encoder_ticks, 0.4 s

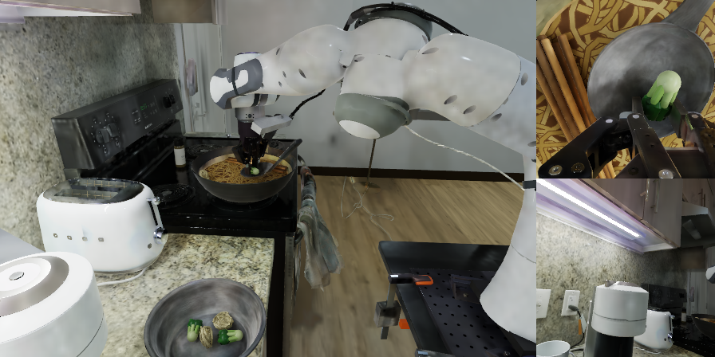R joints -1 67 -64 -75 58 108 -27, 562 -477 88, -1 -1 -100, 64 77 -1, 30. Camera 462 489 491, 4 -91 -41, -100 -5 0
2041,2810,1317,1199,2713,3275,1746,30

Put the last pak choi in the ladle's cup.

2052,2795,1313,1172,2712,3271,1726,29
